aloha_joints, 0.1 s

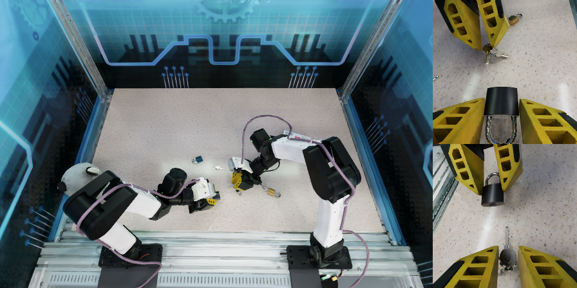R joints 26 111 64 -40 -49 -71, 243 -43 51, -31 69 -65, 95 24 -20, 16. L joints -38 90 15 38 30 26, 199 42 45, 23 -82 -52, -97 -22 -8, 32. Camera -166 19 938, 55 1 -83, 1 -100 -1
[-0.663, 1.564, 0.270, 0.666, 0.530, 0.446, 0.34, 0.454, 1.942, 1.115, -0.690, -0.860, -1.244, 0.17]

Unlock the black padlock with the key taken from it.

[-0.764, 1.530, 0.252, 0.803, 0.323, 0.362, 0.27, 0.396, 2.027, 1.276, -0.971, -0.929, -1.487, 0.10]
